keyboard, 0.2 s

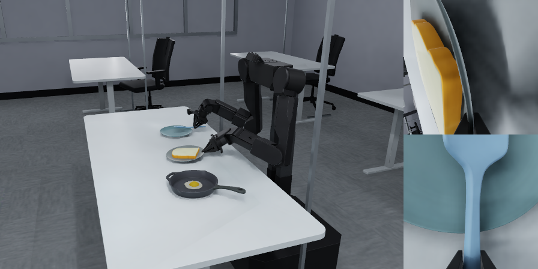R -42 758 2230, -47 87 16, -25 -31 92, 12. L 11 767 1837, -84 53 -4, 53 85 2, 3. Camera 796, 0 34 94, 100 0 0

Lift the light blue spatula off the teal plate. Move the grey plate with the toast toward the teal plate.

R> z27 L> d1 f2 w1 l1 x3
